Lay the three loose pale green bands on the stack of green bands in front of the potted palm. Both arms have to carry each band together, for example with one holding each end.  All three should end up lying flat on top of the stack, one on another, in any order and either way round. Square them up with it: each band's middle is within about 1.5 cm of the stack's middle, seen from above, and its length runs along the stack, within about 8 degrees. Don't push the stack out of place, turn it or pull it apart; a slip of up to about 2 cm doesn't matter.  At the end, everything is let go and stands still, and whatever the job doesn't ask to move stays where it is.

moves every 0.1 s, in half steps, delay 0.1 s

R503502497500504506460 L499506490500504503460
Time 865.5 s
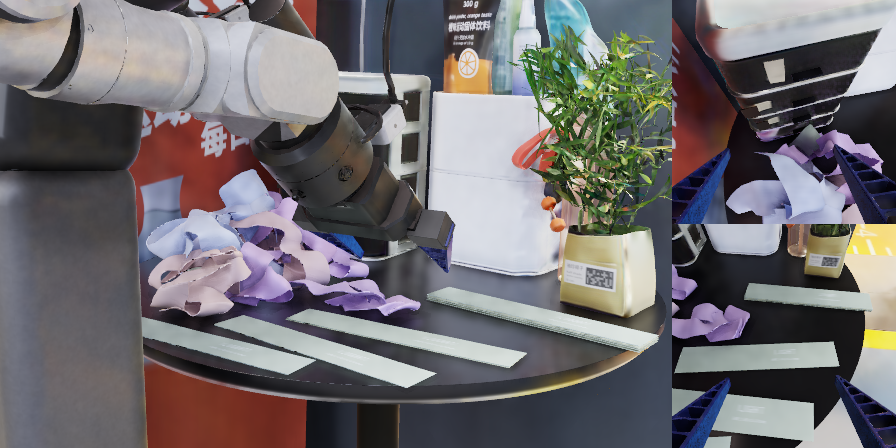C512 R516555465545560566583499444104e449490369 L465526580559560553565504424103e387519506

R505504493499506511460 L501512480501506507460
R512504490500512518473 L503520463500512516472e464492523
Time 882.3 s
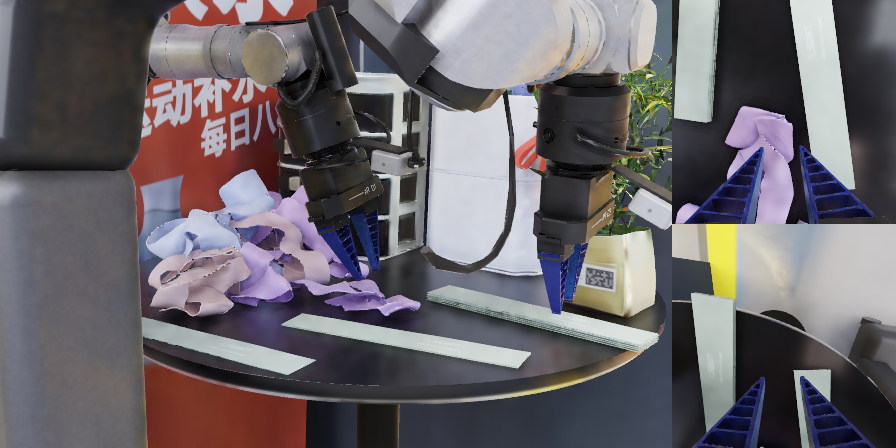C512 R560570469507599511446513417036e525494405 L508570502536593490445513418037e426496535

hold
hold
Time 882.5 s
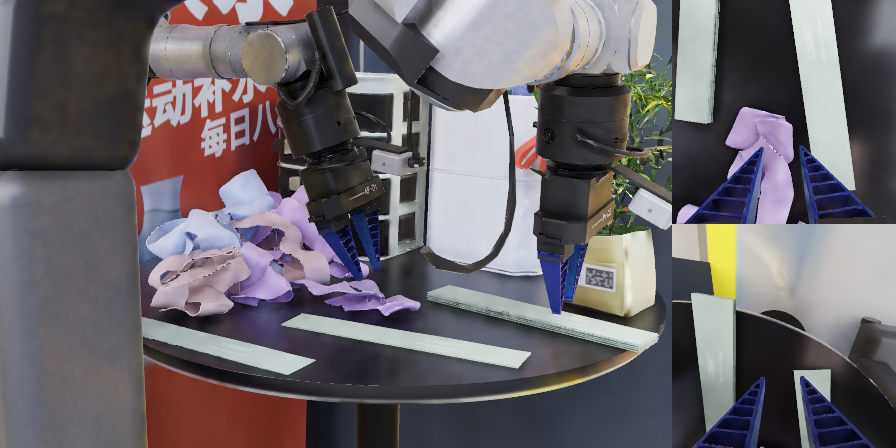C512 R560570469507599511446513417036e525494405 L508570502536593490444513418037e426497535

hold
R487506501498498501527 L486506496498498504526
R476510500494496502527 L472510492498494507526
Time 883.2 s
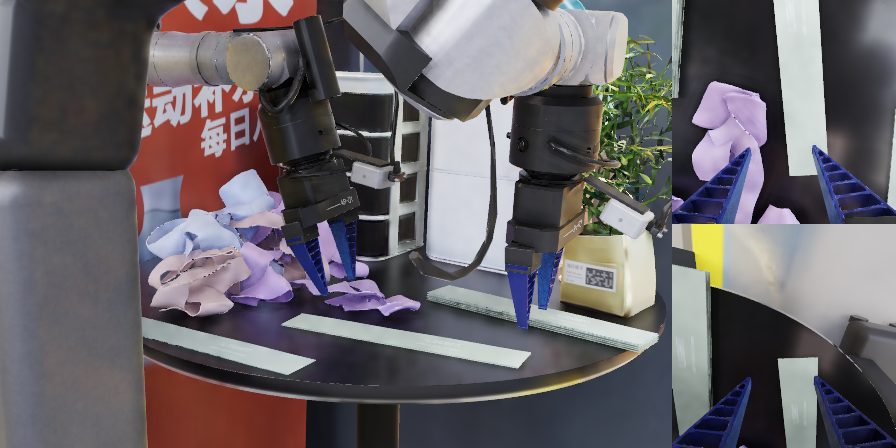C512 R550574469503600505450506414063e523496407 L497574499528595489450505414062e422499535

R466514500493492504500 L460514487498492510500
R476510500494496502500 L469510492498494507500
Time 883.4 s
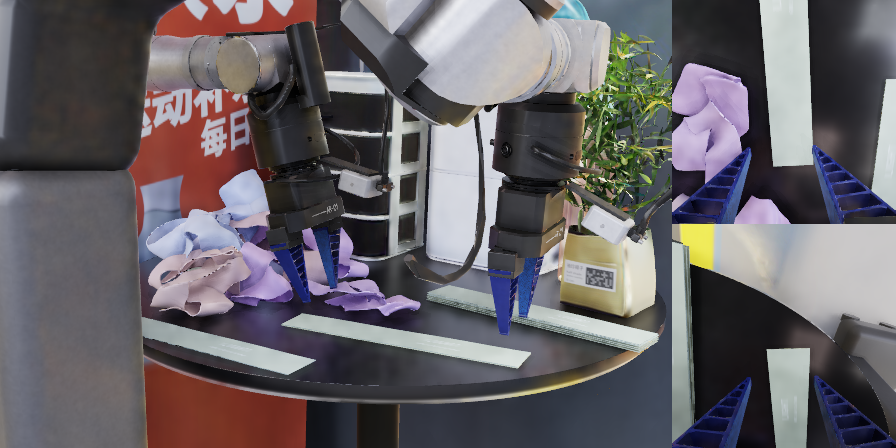C512 R546575469500600502453502412063e523497408 L492575498524596489452502412062e420500534

R486506499 L485504495
R494502500 L494502500
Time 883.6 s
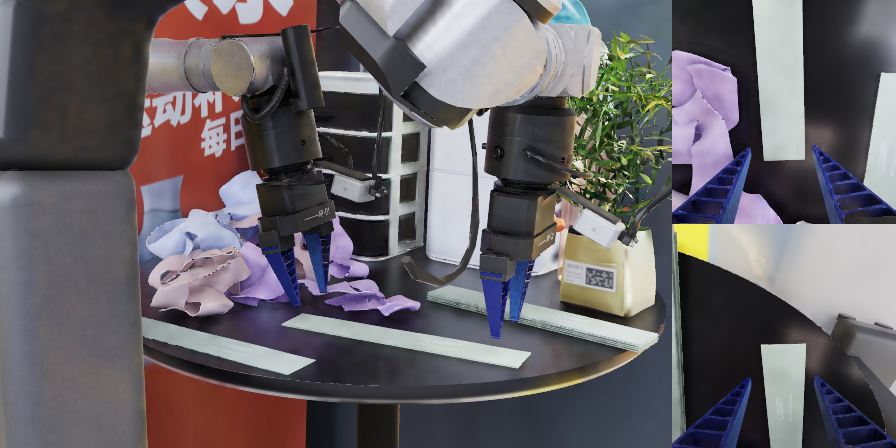C512 R544576469500600500453500412063e523498408 L490576497523597489453501412062e419501534

hold
hold
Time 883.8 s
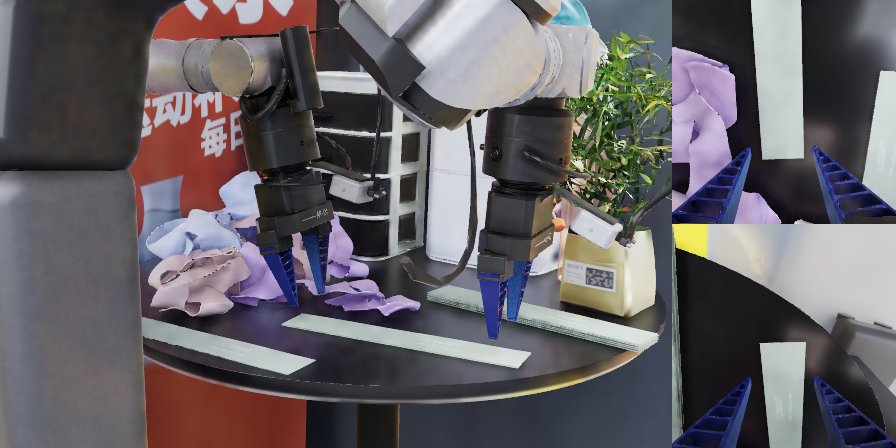C512 R544576469500600500453500411063e522498409 L489576497523597489453501412062e419501534

R500516500 L496516501
R499530498 L494530502
R497532497 L494534502
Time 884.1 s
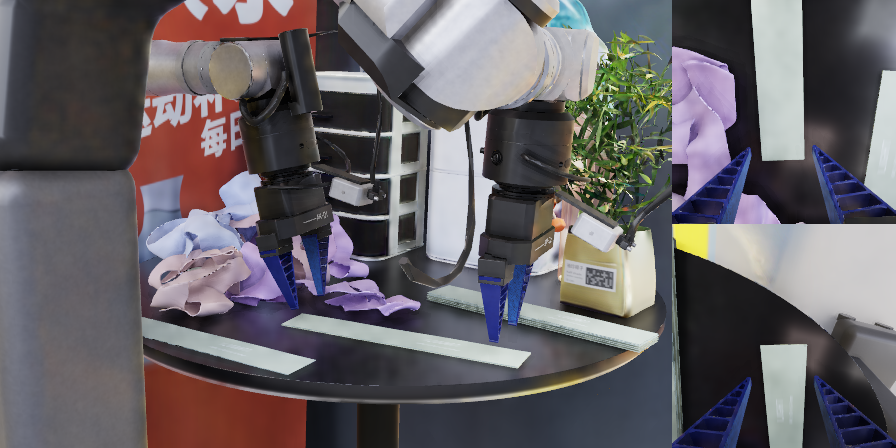C512 R544578469500600500454500411063e522499409 L489578497523597489454501411062e419501534

R499528496 L499528498
R499522496 L500520497
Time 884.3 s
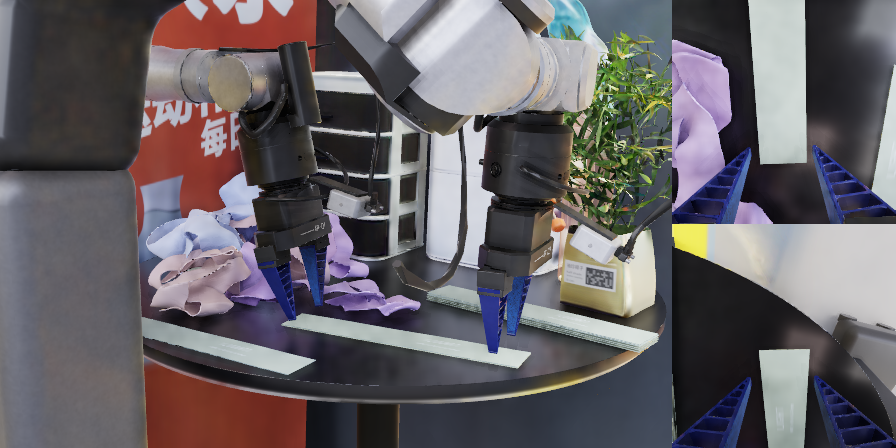C512 R544581469500600500454500411063e521499410 L488581497522597489454501411062e418502533

R497518497 L500516497
R499512498500500500473 L502508499500500500474
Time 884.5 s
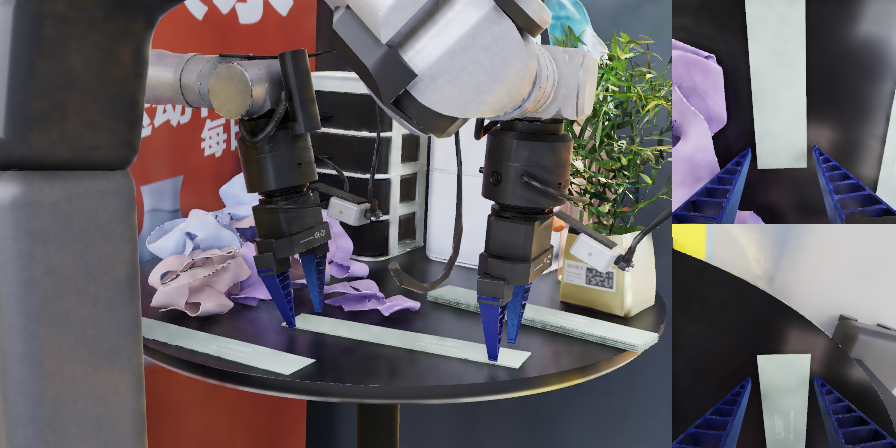C512 R544583469500600500454500411063e521500410 L489583497522597489454501411062e418503533

R499506498500500500473 L498508501500500500474
R497504497500500500483 L495504504501500502484
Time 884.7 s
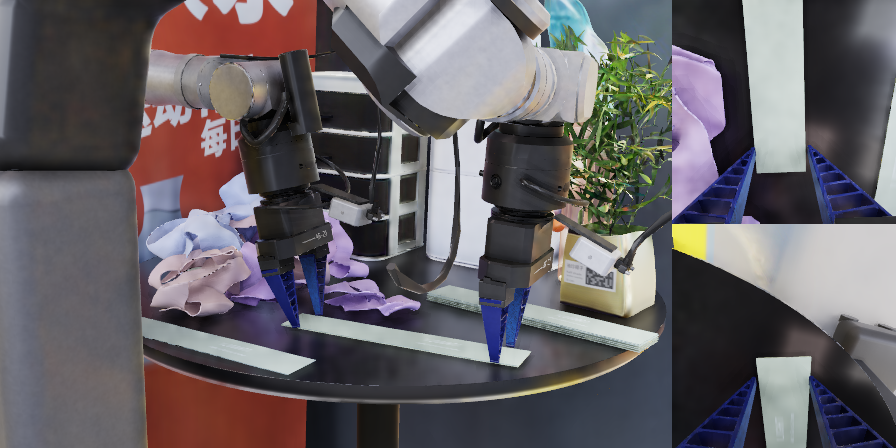C512 R544583469500600501454500411051e521500410 L489583496523597488453500412051e418503532

R497504497500500500487 L495504504501500502488
R497494497500500500487 L495494504501500502488
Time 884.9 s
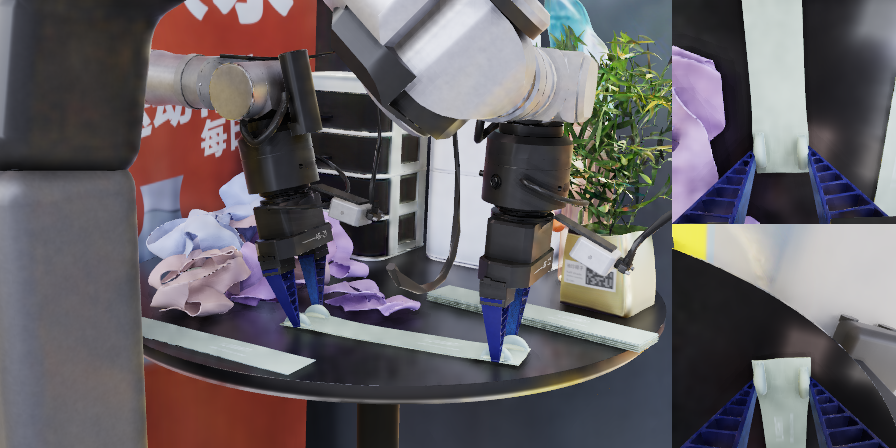C512 R544583469500600501454501411049e521500410 L489583496523597488453500412049e418503532

R497484497500500500487 L495484504501500502488
R500468497 L500468503
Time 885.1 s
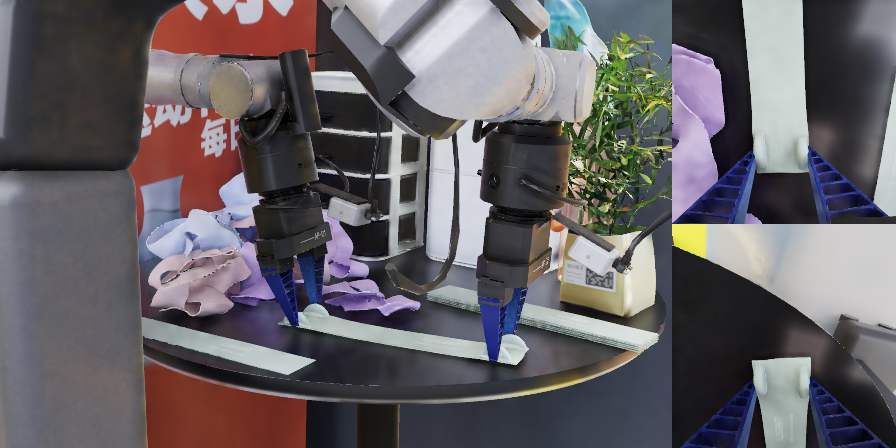C512 R543583469500600501454501411049e521500410 L488582497522597489453500412049e418503533

R503458497 L501458504e509482519
R503472497 L501472504
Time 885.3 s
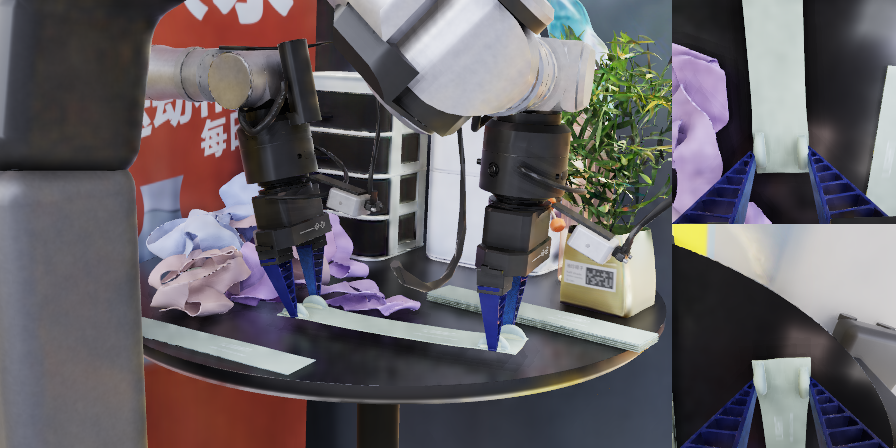C512 R543579469500600501454500411049e522499409 L488579497522597488453500412049e419502534

R503490497 L500492503
hold
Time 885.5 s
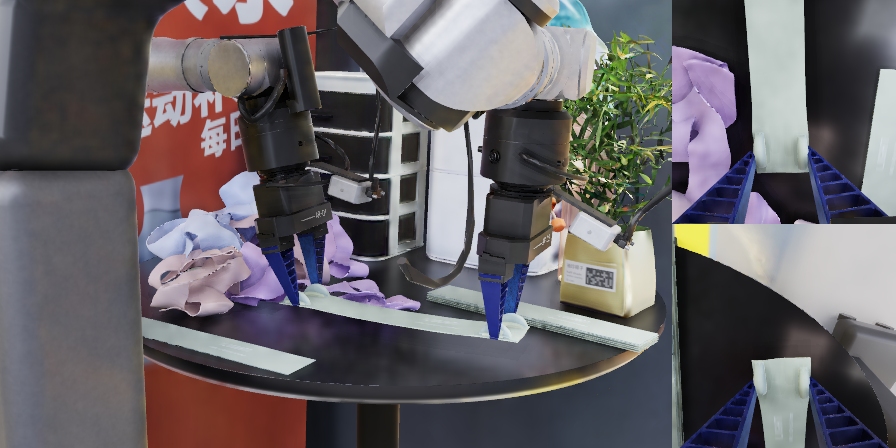C512 R543577469500600501454501411049e522498408 L489577497523597489453501412049e419500535

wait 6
R515492495 L514492501499500498490
R526486493500502500490 L527484501497502497490
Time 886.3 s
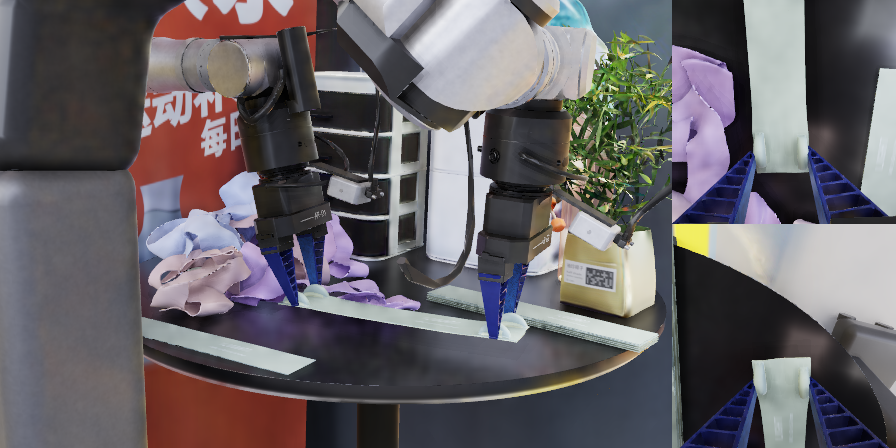C512 R543577469500600501454501411049e522498408 L489576497522597488453500412049e419500535

R550476494502508499490 L555474505498506491490
R564468495503510497490 L571470512498510486490
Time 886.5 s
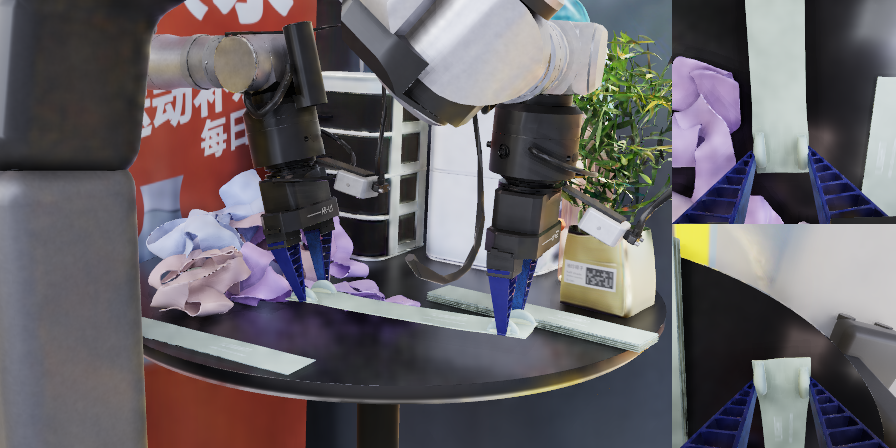C512 R547575468499600501453501412049e523497408 L492575497524596487452500412049e421499535

R582468506508514493490 L594468532499514477490
R590474515512518492490 L607472547498516473490
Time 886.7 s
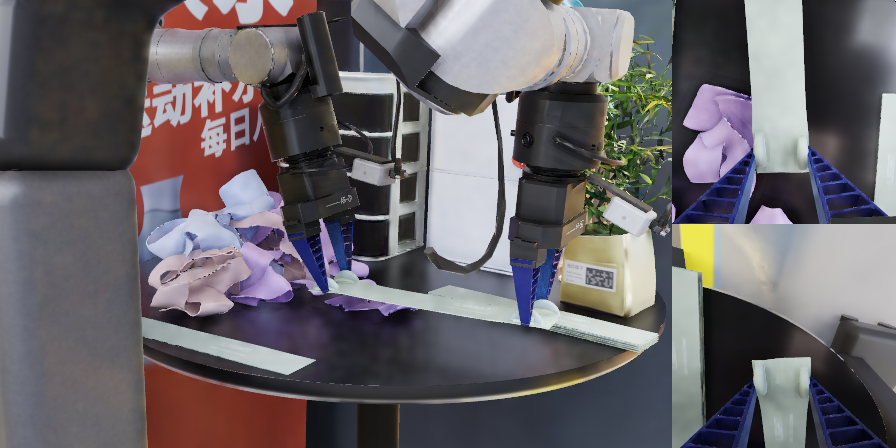C512 R554572467501600503449503414049e525495408 L500571498529594485448503415049e424497535

R585486524513518491490 L605484560501516470490
R577494528515518490490 L598492564502516469490
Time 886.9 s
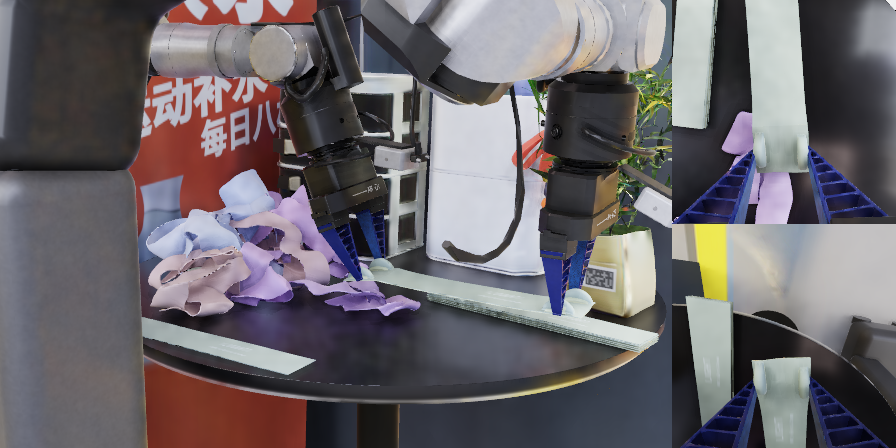C512 R563570469504600507444508418049e527493410 L511569503538591482442508419049e426495536

R563506533514514488490 L581504562502514475490
R556514534514512488490 L572508562502510477490
